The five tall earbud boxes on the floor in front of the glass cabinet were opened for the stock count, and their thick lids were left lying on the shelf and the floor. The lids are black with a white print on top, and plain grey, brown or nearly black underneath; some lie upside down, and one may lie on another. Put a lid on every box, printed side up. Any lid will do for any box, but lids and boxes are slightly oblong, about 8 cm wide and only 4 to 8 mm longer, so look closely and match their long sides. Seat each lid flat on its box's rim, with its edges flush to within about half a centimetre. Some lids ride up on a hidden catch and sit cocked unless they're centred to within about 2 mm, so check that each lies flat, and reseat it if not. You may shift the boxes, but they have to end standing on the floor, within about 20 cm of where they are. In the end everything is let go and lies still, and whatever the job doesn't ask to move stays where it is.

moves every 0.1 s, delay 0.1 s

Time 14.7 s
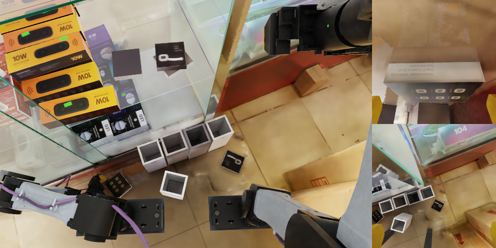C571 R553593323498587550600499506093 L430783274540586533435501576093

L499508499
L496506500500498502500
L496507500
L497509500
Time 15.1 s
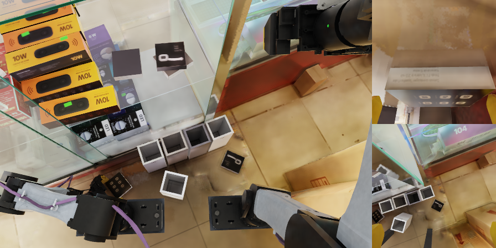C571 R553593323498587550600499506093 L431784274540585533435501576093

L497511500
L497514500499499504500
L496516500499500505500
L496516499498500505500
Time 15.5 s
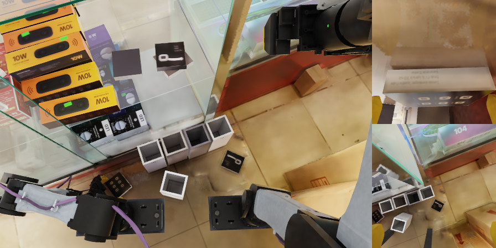C571 R553593323498587550600499506093 L431784274541584536433501574093

L495515498498501506500
L496515497497501507500
L495515497496501507500
L496515496496501507500
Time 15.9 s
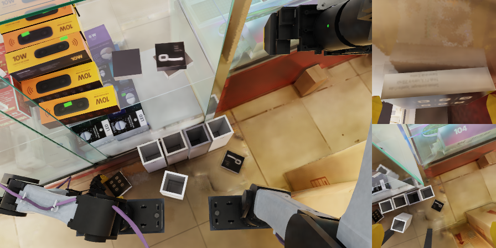C571 R553593323498587550600499506093 L431784275542582538432501574093

L495515496496501507500
L495515496496501507500
L495515496496501507500
L496515496496501507500
L495515496496501507500
L496515496496501507500
L495515496496501507500
L495510499498501505500
L492503502499501504500
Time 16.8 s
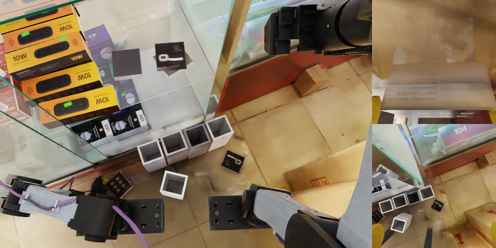C571 R553593323498587550600499506093 L431788273539585534433501574093

L491500504501500503500
L493499504
L494498503
L496498503
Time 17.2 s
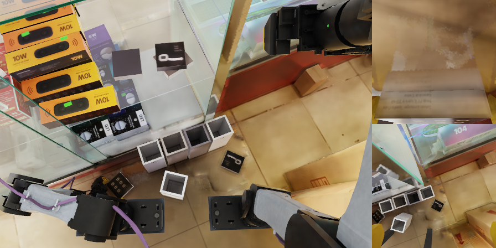C571 R553593323498587550600499506093 L430789273537587533433500574093

L497497502
L497498502
L497498502
L497498502
L498498502
L498498502
L498498502
L499498502
L499498501
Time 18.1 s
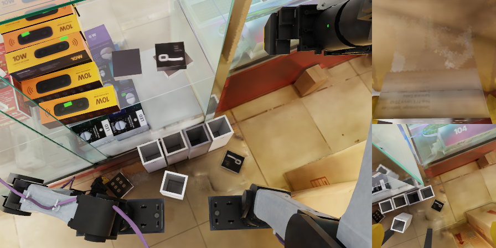C571 R553593323498587550600499506093 L430789273537587534433500574093

L499498500
L499498500
hold
L498499500
L498499500
L498499500500501501469
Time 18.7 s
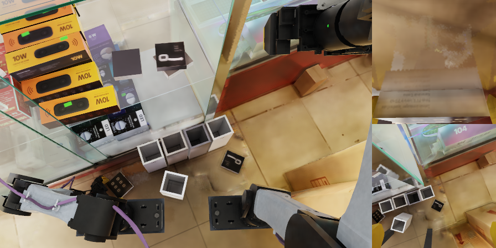C571 R553593323498587550600499506093 L430789274537586534433500574093

L498499500500501501469
L498500500500500501478
L500500500500500500478
L502501499499501500478
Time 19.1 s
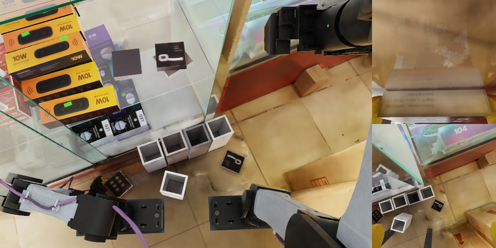C571 R553593323498587550600499506093 L429788274537586534433499574086

L492495502500501502490
L481489504501501504490
L484484503500501503490
L491483502500501501490
L503477499500503498490
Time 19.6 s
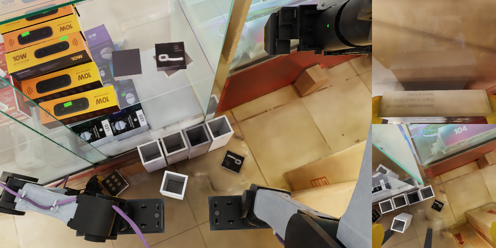C571 R553593323498587550600499506093 L424785275535587535433497574086

L513471496500504496490
L517458493502507495490
L513448491504509495490
L507440490506511496490
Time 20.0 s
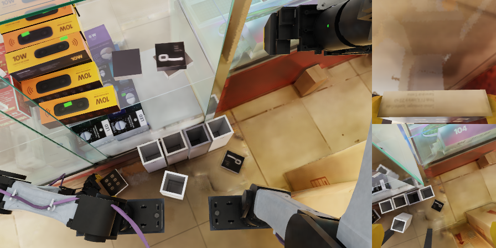C571 R553593323498587550600499506093 L427774274540585534436499577086

L503437489507511497490
L505435488507513498490
L510433488507516498490
L514432488507518499490
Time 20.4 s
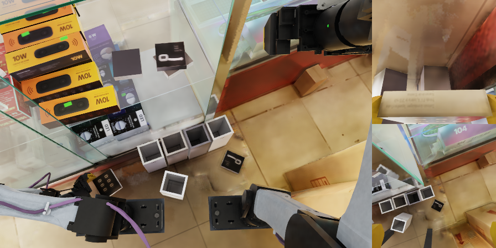C571 R553593323498587550600499506093 L425753272543583535444494583086

L514431487507520500490
L514432487506522502490
L513434486506523504490
L515436487506525505490
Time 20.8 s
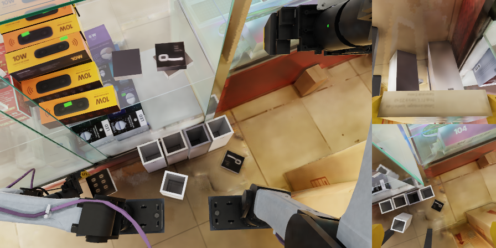C571 R553593323498587550600499506093 L426730270545582535460484590086

L516438487507526506490
L517441488507528508490
L517443489507529509490
L518448491507531511490
